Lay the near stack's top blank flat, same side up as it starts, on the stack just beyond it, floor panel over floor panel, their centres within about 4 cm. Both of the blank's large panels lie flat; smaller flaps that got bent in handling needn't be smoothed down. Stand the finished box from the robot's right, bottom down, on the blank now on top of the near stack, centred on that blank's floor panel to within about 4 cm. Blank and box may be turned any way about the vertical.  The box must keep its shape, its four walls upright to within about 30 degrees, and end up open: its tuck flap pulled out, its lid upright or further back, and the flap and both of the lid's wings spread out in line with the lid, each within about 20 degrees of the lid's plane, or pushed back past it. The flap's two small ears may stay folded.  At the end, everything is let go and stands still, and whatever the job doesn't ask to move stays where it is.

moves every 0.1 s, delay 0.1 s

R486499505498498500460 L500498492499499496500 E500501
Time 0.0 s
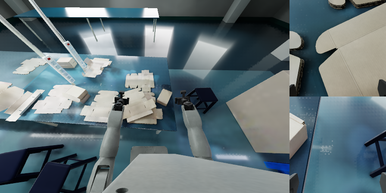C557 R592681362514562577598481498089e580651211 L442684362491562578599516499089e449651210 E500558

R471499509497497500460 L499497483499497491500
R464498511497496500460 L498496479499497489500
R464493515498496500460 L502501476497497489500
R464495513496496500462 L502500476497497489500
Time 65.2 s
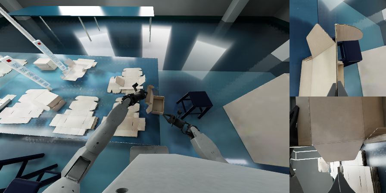C557 R533659308423519561515598488000e610634172 L502644350562548562568427489002e412642225 E500558

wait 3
R510495496 L497486499
R520491493 L494473497
R522492492 L487466493
R516494492 L478464494503500499498
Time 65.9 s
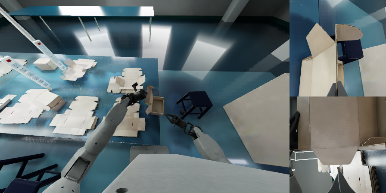C557 R539657306423519561515598488000e613632170 L501640348562550560568428490002e411642225 E500558

R513494493 L472468492
R508495495 L481479494
R511495495 L480488492502501499498
R514492494 L474493489501503498498e465480486
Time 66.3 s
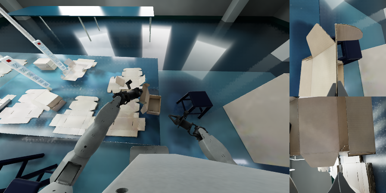C557 R544656304423520561515598488000e617628168 L491631345562549561569428488002e403638222 E500558

R515492493 L469496486e459475484
R508496495 L462497488501502502498
R501498497 L464494488502503500498
R498498499 L469496487501503500498
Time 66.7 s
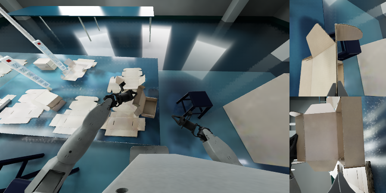C557 R549654303423520561516598488000e620625166 L478631339566549558567428485002e389629215 E500558

R498497500 L469498486500503500498e464467483
R499497500 L469496485501503499498e461461483
R499498500 L466495487501503500498e462459484
L463497488501502501498
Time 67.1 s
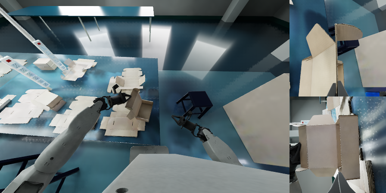C557 R549654302423519561515598488000e620625166 L465632333568549554566427482002e377618208 E500558

L467498485501503500498
L469500486501503500498
L469503485500503501498e473457486
L467500486500503501498e473453487
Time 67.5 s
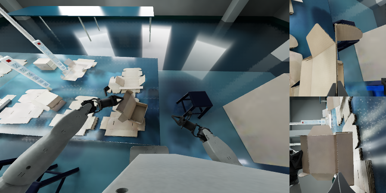C557 R548654302423519561515598488000e620625166 L455631328571548551565427479002e368606201 E500558

L466497487501503501498e476456488
L464498486501503500498e482462484
L464501483500504500498e487467481
L464502482500504500498e491472480
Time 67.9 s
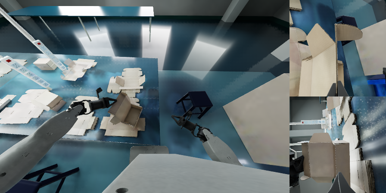C557 R548654302423519561515598488000e620625166 L442631322573548548564427475002e360592196 E500558

L461501481500504500498e495478478
L459501481500504500498e498484476
Re504497502 L461501481500504500498e501490477
Re504497502 L474502488
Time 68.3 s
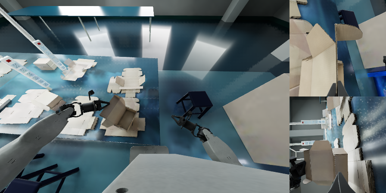C557 R548654302423519561515598488000e620625166 L429631316576549543563428471002e359587190 E500558

L485509493
R501498501 L491509495
R501498501 L489505499
L489504500
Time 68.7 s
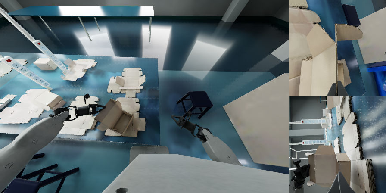C557 R548654302423519561515598488000e620625166 L424636313576549542563427473002e359586186 E500558

L493501500
L497501501e504506497
L498501503e504507499
L500500504
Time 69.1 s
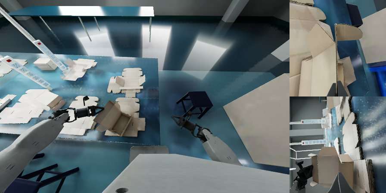C557 R548654302423519561515598488000e620625166 L421640312576550542563427473002e360587184 E500558

L500500505
L500501505
L499500504
L499498504
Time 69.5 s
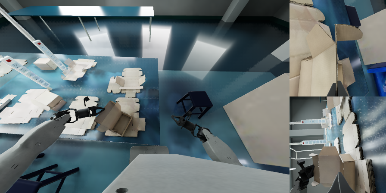C557 R548654302423519561515598488000e620625166 L422641312577548543561426473002e361588184 E500558

L499497504
L499498503
L499498503
L499498503
L499498502
L499499502
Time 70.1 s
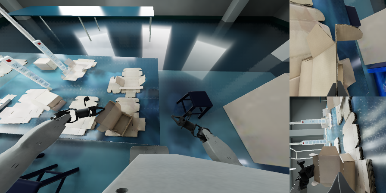C557 R548654302423519561515598488000e620625166 L422641312577548543561426472002e361588185 E500558

L499498502
L499498501
hold
hold
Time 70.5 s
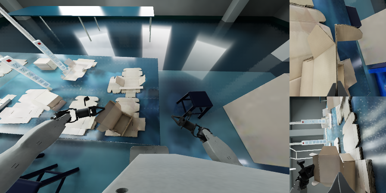C557 R548654302423519561515598488000e620625166 L421641313576548543562427472002e361588185 E500558

L500498501
L500498501
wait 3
L500499500500500500540
L500499500500500500540
L501497499500501499538
L501496500500501499518
L501497500500500499506
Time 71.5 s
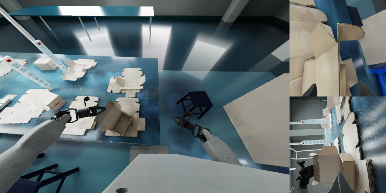C557 R548654302423519561515598488000e620625166 L421642313576548544563427472046e361588185 E500558

L501497500
L501498500
L501498500
L500498500
L500498500
L486486491
L472473483
L464470476
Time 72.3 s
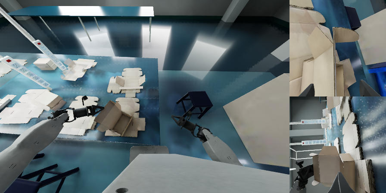C557 R548654302423519561515598488000e620625166 L415633313576547544562428469049e362588181 E500558

L466478471e515505466
L482493479e513508478
L494499493
hold
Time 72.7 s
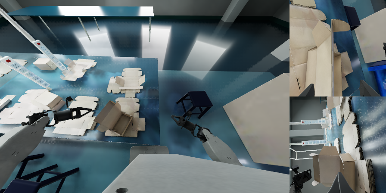C557 R548654302423519560515598488000e621625166 L407630304576548544562427472049e365589173 E500558

L501497501
L501497501
L501497500
L500498500
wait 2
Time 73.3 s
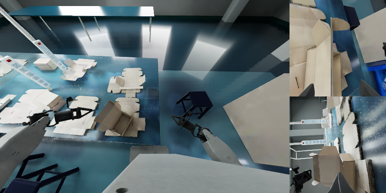C557 R548654302423519561515598488000e621625166 L407629304576548543562427472049e365589173 E500558

hold
hold
hold
hold
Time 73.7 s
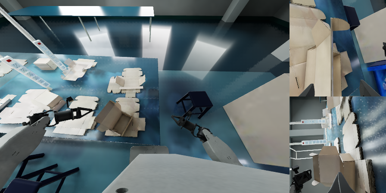C557 R548654302423519561515598488000e621625166 L407629305576548543562427472049e365589173 E500558

hold
hold
hold
hold
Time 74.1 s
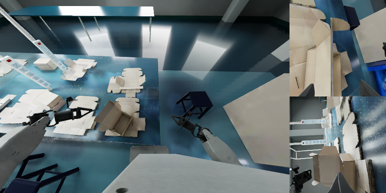C557 R548654302423519561515598488000e621625166 L407629305576548543562427472049e365589173 E500558

hold
hold
hold
hold
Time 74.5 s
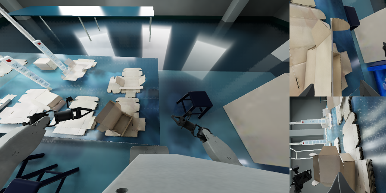C557 R548654302423519561515598488000e621625166 L407629305576548543562427472049e365589173 E500558

done
